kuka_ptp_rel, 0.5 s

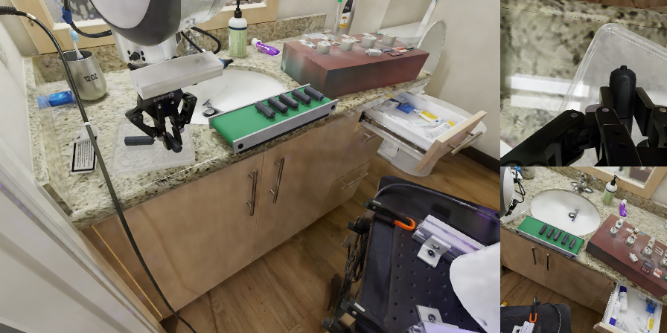R joints -11 29 14 -106 -7 131 27, -23 626 31, -3 -7 -100, -92 38 0, 21. Camera -309 314 354, 65 30 -70, 45 -89 4

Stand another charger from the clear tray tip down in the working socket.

PTP_REL {A1 1.05, A2 -11.21, A3 -5.80, A4 -13.55, A5 -5.21, A6 10.43, A7 18.23}
GRIP(0.0)
